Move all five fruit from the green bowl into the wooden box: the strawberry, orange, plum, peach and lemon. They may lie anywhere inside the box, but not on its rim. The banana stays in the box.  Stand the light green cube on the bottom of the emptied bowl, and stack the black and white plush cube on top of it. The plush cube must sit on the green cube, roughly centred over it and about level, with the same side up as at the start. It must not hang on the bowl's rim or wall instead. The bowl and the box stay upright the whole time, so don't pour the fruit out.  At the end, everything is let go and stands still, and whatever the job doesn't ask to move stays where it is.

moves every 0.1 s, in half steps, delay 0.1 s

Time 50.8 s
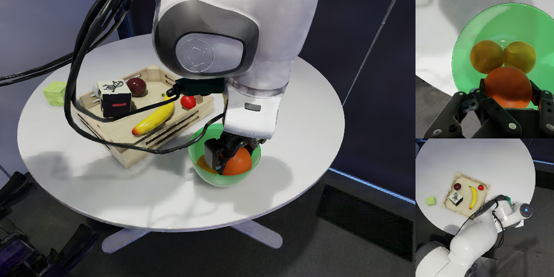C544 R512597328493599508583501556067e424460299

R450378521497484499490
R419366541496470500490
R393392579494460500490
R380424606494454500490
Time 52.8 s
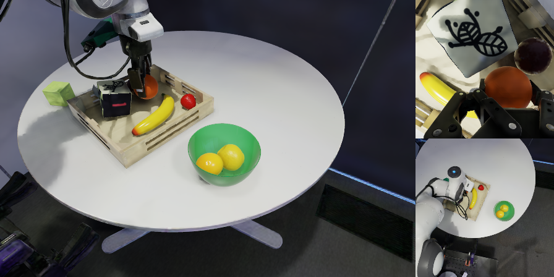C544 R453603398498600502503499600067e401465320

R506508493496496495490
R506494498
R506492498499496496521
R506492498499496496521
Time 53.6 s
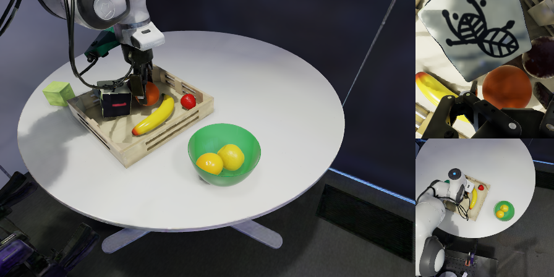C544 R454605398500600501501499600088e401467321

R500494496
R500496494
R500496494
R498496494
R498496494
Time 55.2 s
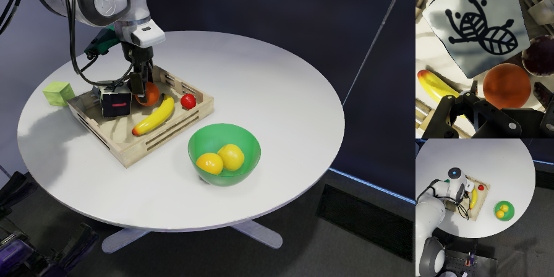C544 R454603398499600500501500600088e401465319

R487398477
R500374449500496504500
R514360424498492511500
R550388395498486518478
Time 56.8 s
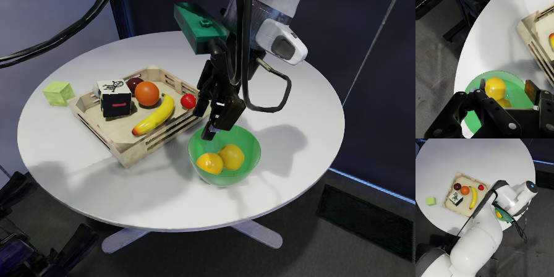C544 R498579330459590488473501596066e428460294

R513564512506490504500
R502542523505492502500
R505526524506492500500
R510516522506494500500
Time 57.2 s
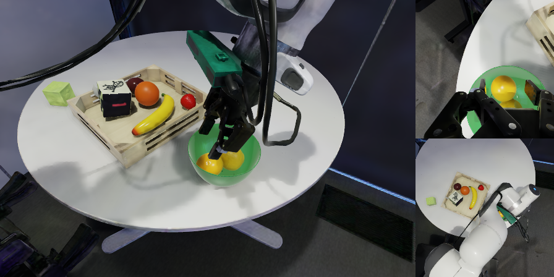C544 R498585329457589486471501596066e432465294

R512514519507494497500
R511514517506494498500
R509516518506494500500
R508516516506496498500
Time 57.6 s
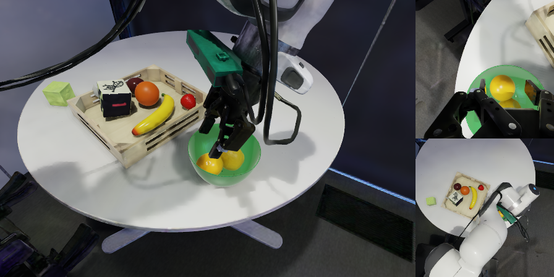C544 R499585330457589486470500595066e432466294

R508514514
R505512513
R504506509
R504502505
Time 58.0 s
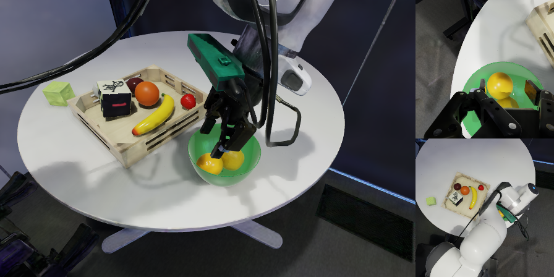C544 R499587332457590487468499595066e433467295

R503498501
R501496497
R500498496
R499498496
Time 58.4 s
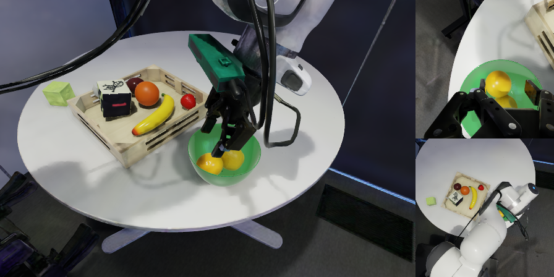C544 R500587332458590488469498595066e433467295

R499498496
R497498497
R497498499
R497498499
R497498499
R502516499
R505532502
R507554502
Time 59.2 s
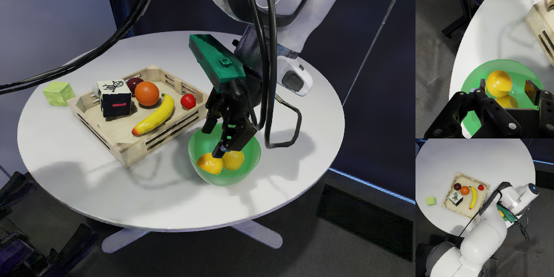C544 R500588332458590488469498595066e433468296

R507572502497500499500
R508582503
R507586506
R503574507
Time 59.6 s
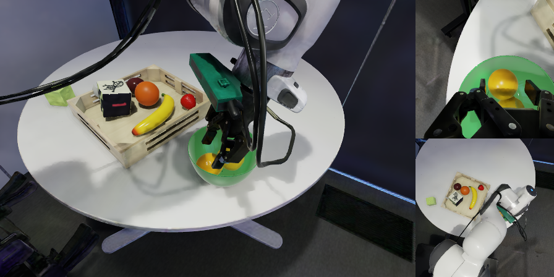C544 R500598331458590487469500595066e435472297

R500562506
R500538506
R503520507
R504508511
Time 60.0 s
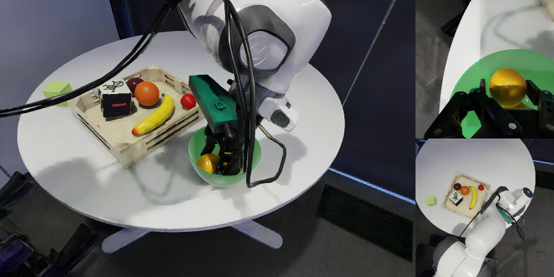C544 R499605330459590486469500595066e436476298

R504504511
R504504511
R503506507
R502506506501500502460
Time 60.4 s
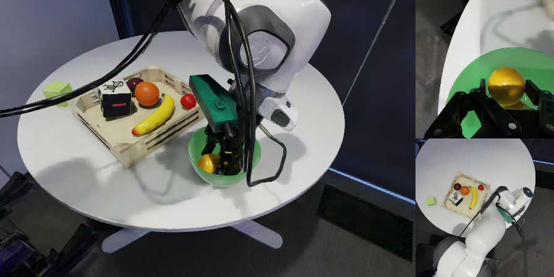C544 R500605331459590487469500595066e436477298

R501504502501500502460
R500502500501502502460
R499500498501502502460
R497500497501502502460
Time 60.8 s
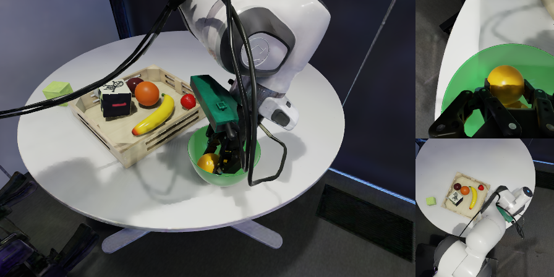C544 R500606332459590487469499595054e437477298

R497498497501500502460
R497498497
R497498497
R497498497
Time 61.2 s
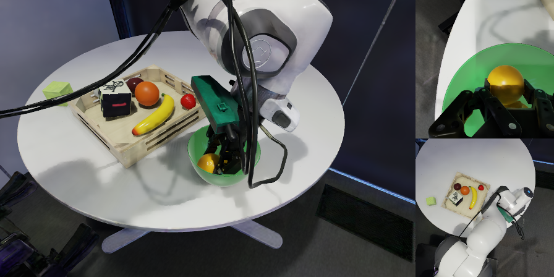C544 R500606332459590488469499595054e437477298

R497498497
R497498497
R497498497
R497498497
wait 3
R494476496
R489454493
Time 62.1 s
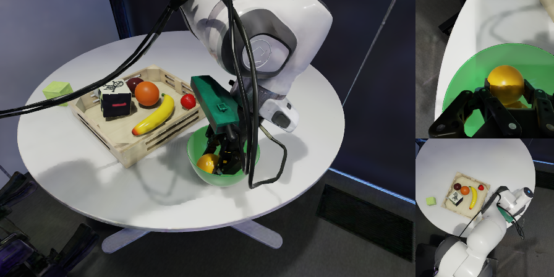C544 R500606332458590487469499595054e437477297

R486422490
R481396488
R473356491500498496490
R467330491500494494490
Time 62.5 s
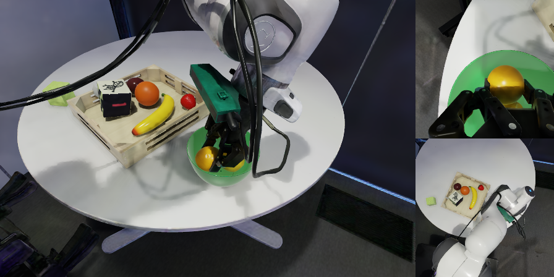C544 R499596333457590489469497595054e434471296

R455344539502482489490
R445372585506472483490
R429424629507466480490
R421468654509462477490
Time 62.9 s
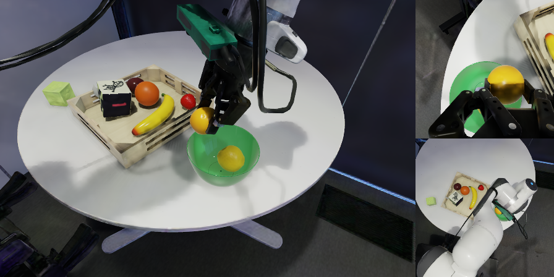C544 R494575343462592490460494591054e427460296

R421498658510462475490
R426512654511462472490
R428512649511464472490
R432508648511466472490
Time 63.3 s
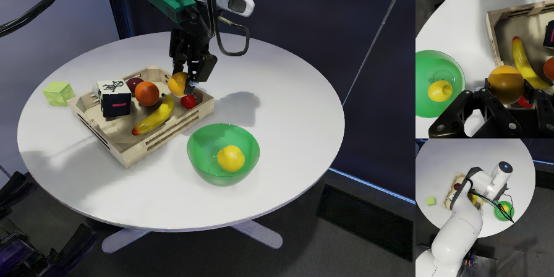C544 R481575370473596489441492581054e419458302

R435506651513466473490
R437508655513468473490
R440514662515468473490
R442518669515468471490
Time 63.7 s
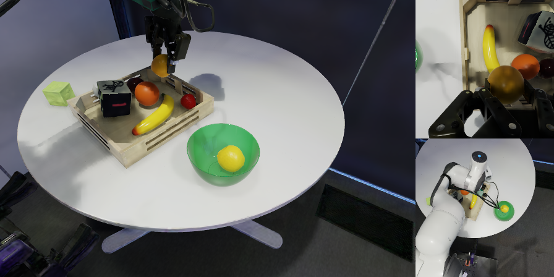C544 R468575392484598493427493568054e413460309

R451546670515468471490
R458574672515468473490
R481614636513478478490
R502644600511486483490
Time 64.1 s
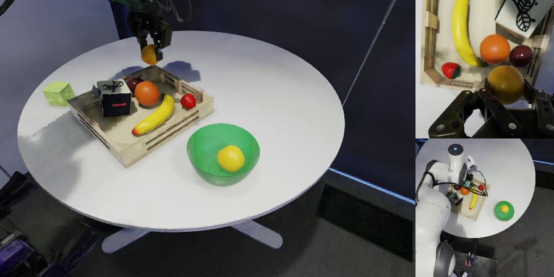C544 R457582414494600497416496553054e409468317

R514632554506494487490
R519608527505498490490
R515570516505500492490
R511540511507500491490
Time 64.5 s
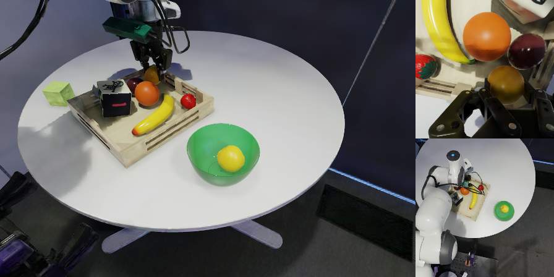C544 R457603416496600497414497551054e410480323

R509514514507500491490
R509500514505500492490
R507496512503500492525
R507494512503500492525
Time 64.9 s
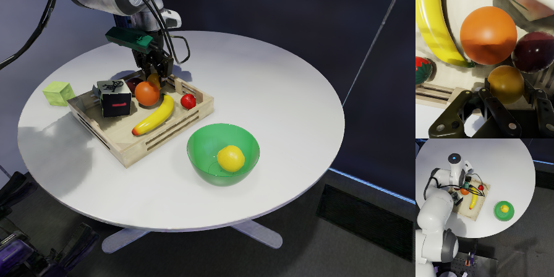C544 R457605417496600498414497552054e411482324

R507494512503500492525
R507494512503500492518
R506494511503500492509
R501496508
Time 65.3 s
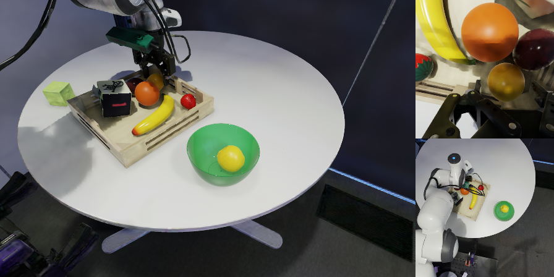C544 R458604418498600500414499551079e411482324

R497498503
R496500500
R497500497
R500500494
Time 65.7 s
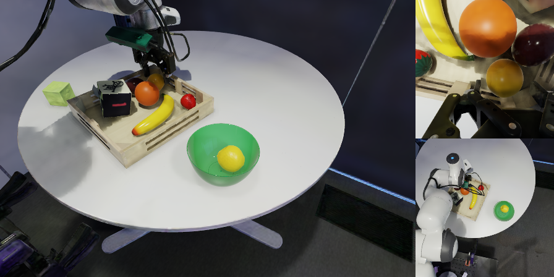C544 R458604419500600501414499551079e410482324

R502500493
R502498493
R500498496
R499496496
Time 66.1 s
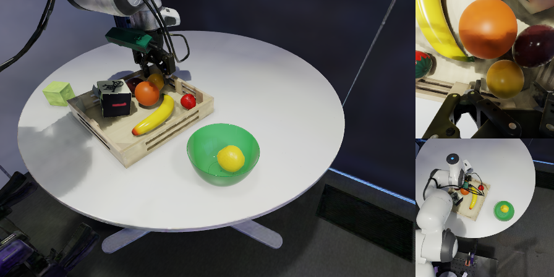C544 R458605418500600500414500551079e410482324

R499496498
R499496498
hold
hold
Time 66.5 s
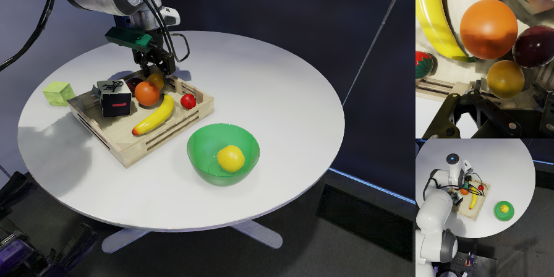C544 R458604418500600500414500551079e410481324

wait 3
R497478497
R495456493
R492424486
R491402478
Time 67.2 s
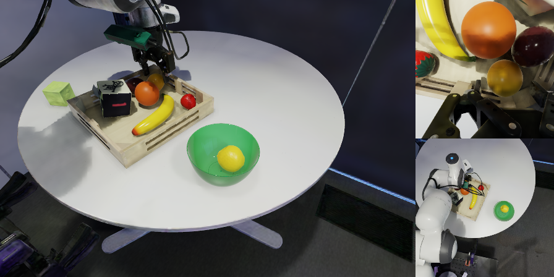C544 R458600418500600501414500551079e409477322

R512388442504504499490
R534384408507508495490
R567410378510512492493
R589438362514514491500
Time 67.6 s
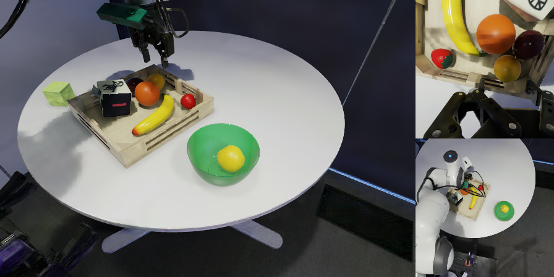C544 R464584411505600504416502554069e408465316

R596468346515512490500
R593486340515510490500
R586494339517508489500
R583492342517508489500
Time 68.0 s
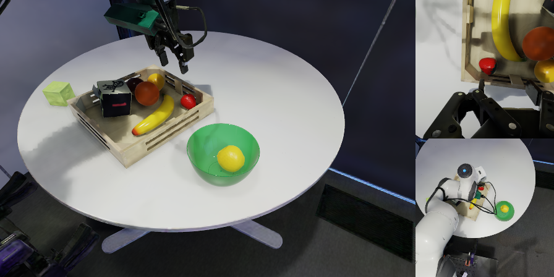C544 R481581389513599511422503562069e410453304

R582488345519508488500
R583484347519508488500
R584484350519508488500
R586486354519508488500
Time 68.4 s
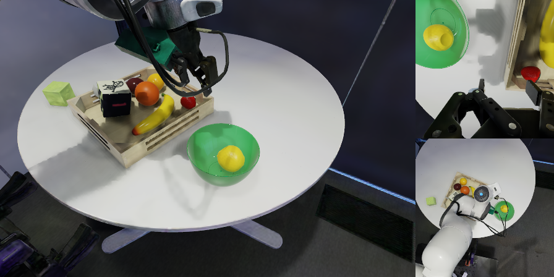C544 R497580364522596518426504568069e414448293

R586498365519508488500
R587510373519506488500
R568528410514502492500
R552542446509500496500
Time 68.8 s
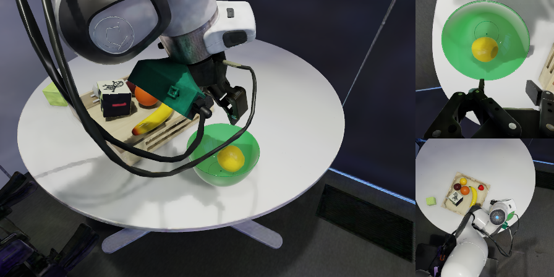C544 R510580341529593523431503572069e420446283

R526548484506498500500
R508548510506496500500
R504536522506496500500
R508522521504496500500
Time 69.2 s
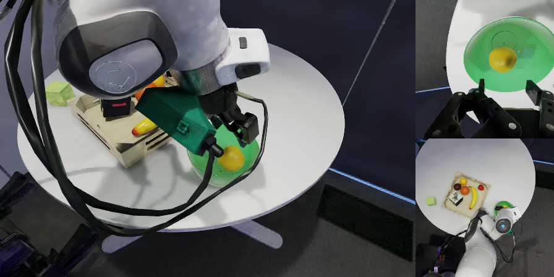C544 R511585337529593524431503572069e424448280

R513512517
R516506513
R516504513
R516504513
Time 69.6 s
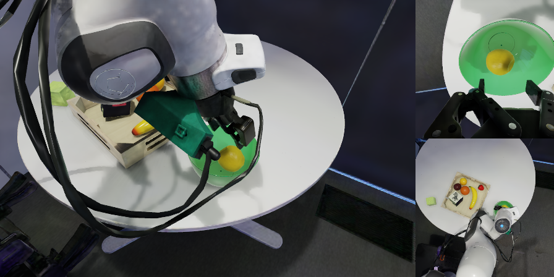C544 R511587337528593524431502572069e425449280

R516504513
R515506511
R512506508
R506506504
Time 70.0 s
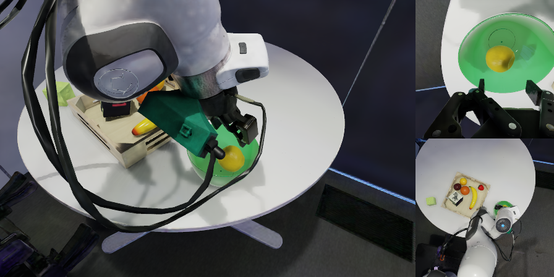C544 R512587339529592526430502571069e426450280

R503504501
hold
hold
R497496499
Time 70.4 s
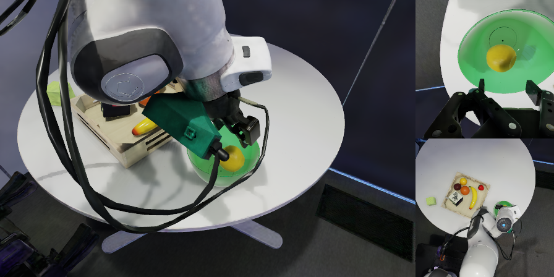C544 R513588339528592526430501571069e428452280

R497496499
R497496499
R497496499
R497496499
R497496499
R497496499
R502516499502504499500
R509534501504508499500
R509558501506512498500
R510578503506516498500
R508592505506514498500
R510596509504510499500
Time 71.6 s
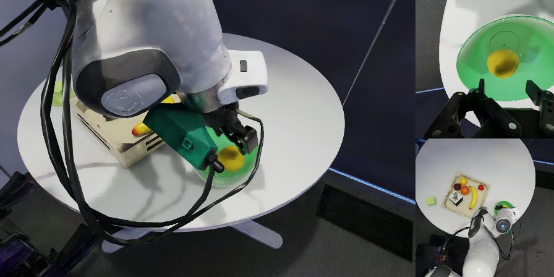C544 R513595338530592526433500574069e431456281

R506584511504508499500
R502572510504506499500
R504548511504506499500
R504528511
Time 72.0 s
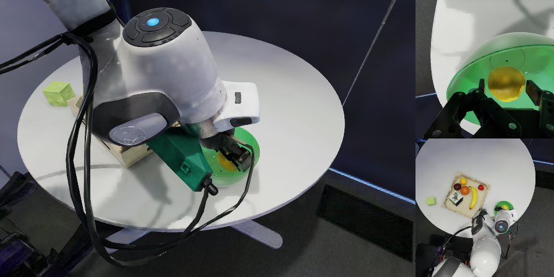C544 R512606337530592526434500575069e436462283

R509512512
R508506510
R506506511
R504506509
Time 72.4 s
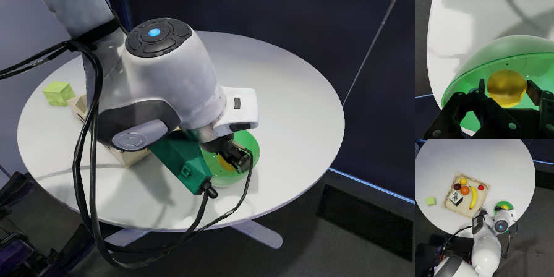C544 R513606338530592527435500576069e437464283

R503508507501502497460
R502506506499502498460
R501506504499500498460
R498506501498500501460
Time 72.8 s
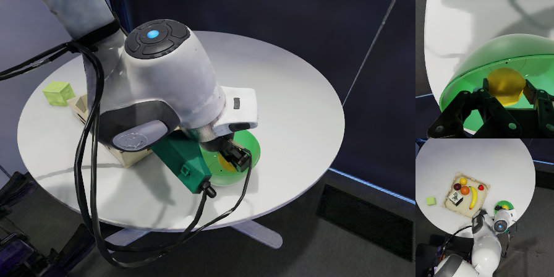C544 R513606339531591527436499577058e437464284

R499506498498500501460
R499506496498498501460
R499506496
R499506496
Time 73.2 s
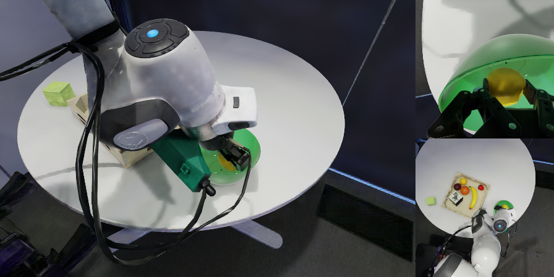C544 R513606339532591527436499577058e437464284

R499506496
R498506494
R498506494
R498506494
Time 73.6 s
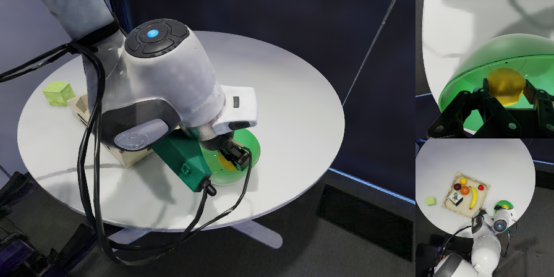C544 R513606339532591527435500576058e436463284

R498506494
R498506494
R498506494
R492482490
R486458486
R480424482
R473390478
R455342483496492501490
R439308487494482502490
R405328515485456506490
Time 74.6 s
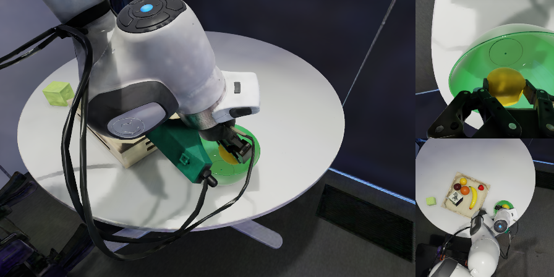C544 R513594339532591527434501575058e431456282

R374362541479432506490
R346418556472414504490
R333460561469404503490
R328488559468400501490
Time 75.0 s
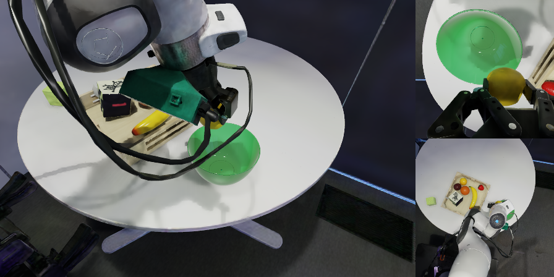C544 R496580350519595526412505546058e420444279

R326498555468400501490
R328498555468398501490
R328494555470398501490
R334500554470398501490
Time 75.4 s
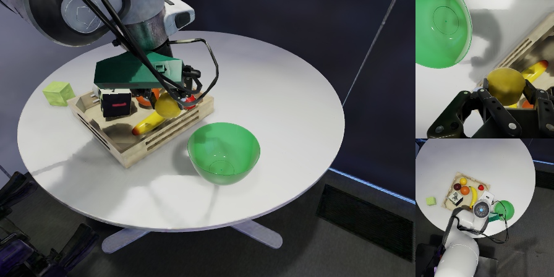C544 R471585361506598518400506498058e416443283

R339508555470398501490
R370540552472404500490
R398572552474408499490
R440584533481436501490
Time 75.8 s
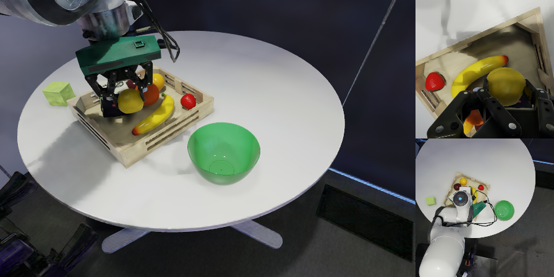C544 R448591369501600504413503451058e414445290

R472586515490462502490
R496566500494480502490
R504544494500488500490
R507516502504490499490
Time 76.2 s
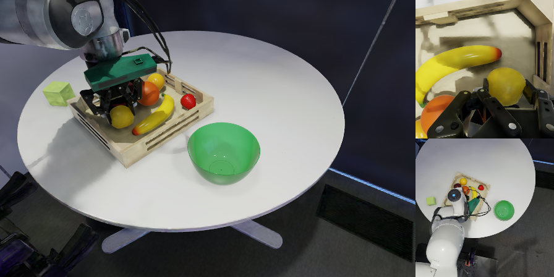C544 R443605369498600498420497440058e418452297

R504496509506492498490
R502486512504492499521
R502486512504492499521
R502486512504492499521
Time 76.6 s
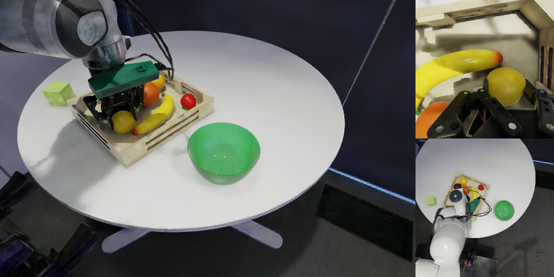C544 R443606368499600498420498439065e419454297

R501486513504492499514
R500486511504494499505
R498486507
R498488501
